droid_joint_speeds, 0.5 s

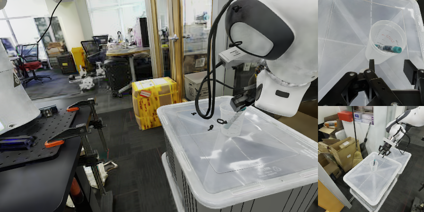R joints -20 57 -6 -82 58 115 25, 672 -141 161, 21 68 -71, 97 -4 25, 51. Camera 328 -520 386, 19 89 -42, 96 -25 -9

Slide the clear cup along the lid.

[-0.01, 0.03, 0.00, 0.04, 0.01, 0.00, 0.01, 0.43]
